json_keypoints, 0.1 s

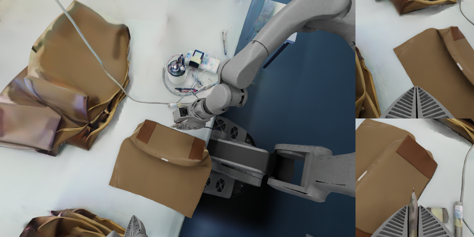R 564 -23 122, 37 21 -91, 49 -87 0, 16. L 599 356 244, 27 -26 -93, -51 -85 9, 0. Camera 523 123 942, 7 -20 -98, -95 -31 0
{"right": {"points": [519.2, -47.7, 230.4, 555.0, -7.1, 121.8, 572.3, -38.2, 121.7]}, "left": {"points": [565.8, 387.3, 355.4, 593.6, 347.6, 245.1, 603.8, 364.7, 243.4]}}

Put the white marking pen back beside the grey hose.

{"right": {"points": [558.1, -103.5, 216.9, 597.9, -68.9, 107.9, 610.6, -97.4, 108.0]}, "left": {"points": [565.8, 387.3, 355.5, 593.5, 347.6, 245.3, 603.8, 364.6, 243.5]}}
